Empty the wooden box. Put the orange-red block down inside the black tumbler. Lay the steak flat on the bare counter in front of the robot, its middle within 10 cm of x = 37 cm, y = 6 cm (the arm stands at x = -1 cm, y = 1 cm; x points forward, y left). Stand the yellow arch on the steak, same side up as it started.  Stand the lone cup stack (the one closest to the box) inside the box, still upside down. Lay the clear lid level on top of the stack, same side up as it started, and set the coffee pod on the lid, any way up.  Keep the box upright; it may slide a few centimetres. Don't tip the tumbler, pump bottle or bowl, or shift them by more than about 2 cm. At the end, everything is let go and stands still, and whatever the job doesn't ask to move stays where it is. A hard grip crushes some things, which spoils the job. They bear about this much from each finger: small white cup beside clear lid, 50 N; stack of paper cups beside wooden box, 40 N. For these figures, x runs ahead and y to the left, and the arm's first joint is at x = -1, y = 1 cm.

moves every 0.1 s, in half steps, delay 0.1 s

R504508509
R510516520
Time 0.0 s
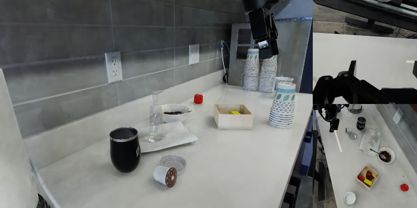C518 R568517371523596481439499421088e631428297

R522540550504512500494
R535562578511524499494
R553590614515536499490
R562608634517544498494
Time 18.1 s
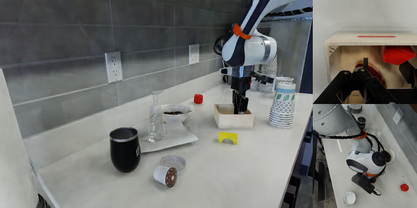C518 R585584452501600500488500401054e603442366

R504510513
R507506501
R518502491
R530498483
R534496484
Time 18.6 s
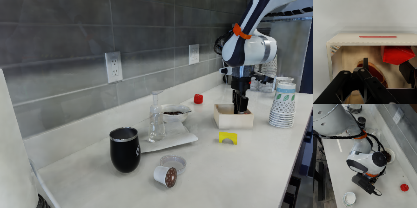C518 R585584452501600500488500401054e603442366

R534494488
R524496495
R513498500
R505500502
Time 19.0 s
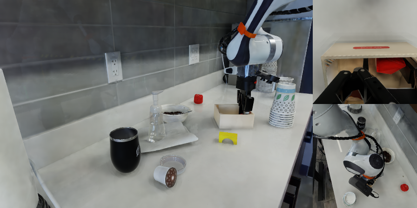C518 R589584450501600499488499401054e604441364

hold
R502500504502500504460
R502500504502500504460
R502500504501500502460
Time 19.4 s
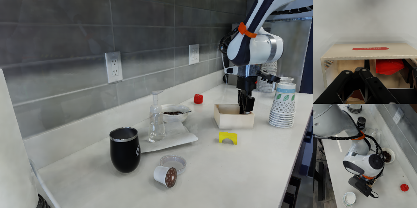C518 R590584450501600499488499401045e605441364

R499502503501500502460
R498502501501500502464
R496502502501500502464
R498502501500500500464
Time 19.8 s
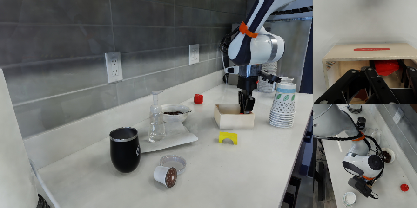C518 R590584450500600500488500401036e605441364

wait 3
R497490499
R496478500
R494442501
R491408500
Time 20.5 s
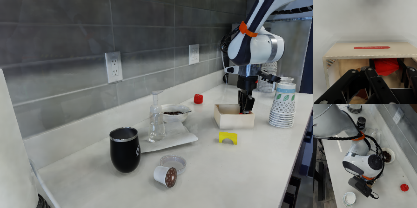C518 R590583450500600500488500401036e605440364

R462388476
R433380452
R397396423496506497490
R374416399498508496490
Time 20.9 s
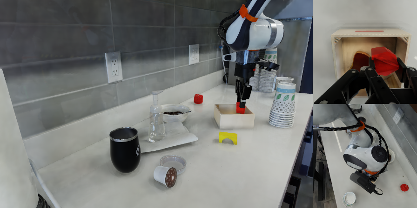C518 R585571450498600501489501401036e606436357

R364434383497510495490
R365444381497510495490
R370448382497510495490
R373450388499510494490
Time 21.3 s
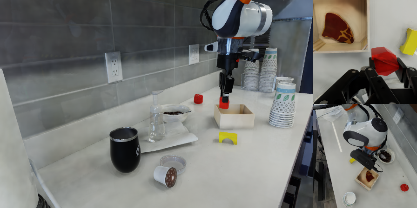C518 R560559434497600500487500401036e603430344

R373450392499510494490
R371450393499512494490
R370452396499510494490
R369454399499510494490
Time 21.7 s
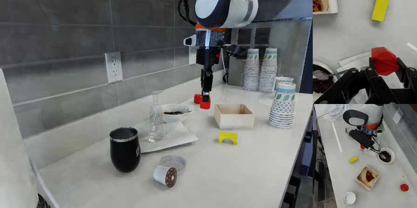C518 R538553417497600500484499401036e601427336

R364458406499510494490
R358460413499510494490
R352472418499510494490
R346486423499510494490
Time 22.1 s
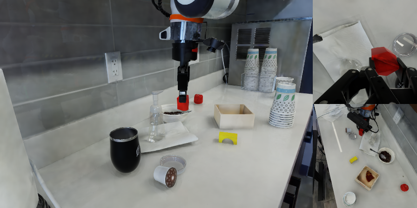C518 R517547400497600500482499402036e598427331

R342508429499510494490
R337524434498510492490
R352534447498510492490
R364538457498510492490
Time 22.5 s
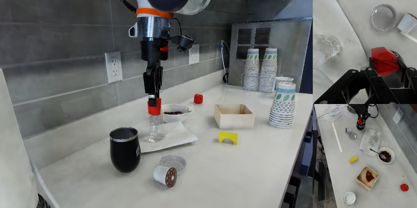C518 R495546386496600500479500402036e591429333

R392534474498510492490
R413530486498508492490
R441522497500508491490
R457518503501506493490
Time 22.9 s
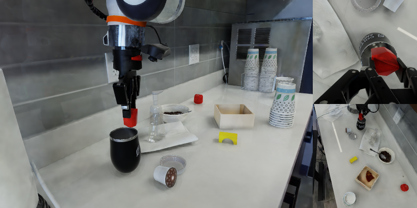C518 R479550379496600499477498403036e582434339

R474512506503506492490
R484508508503504492490
R491506509503504492490
R494504510503504492490
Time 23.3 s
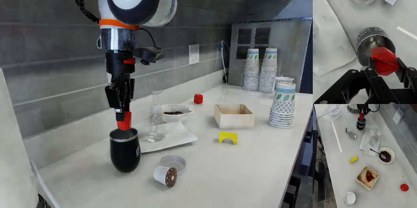C518 R476551379497600498476498403036e580436340

R494504510503504492490
R494504510503504492490
R493506508502504495490
R495506507
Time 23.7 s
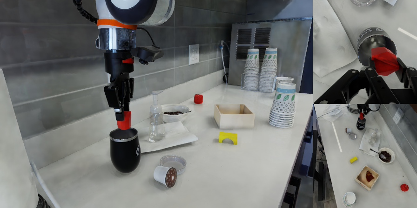C518 R476551379499600499475499403036e579437341

R496504506
R500502504
hold
hold
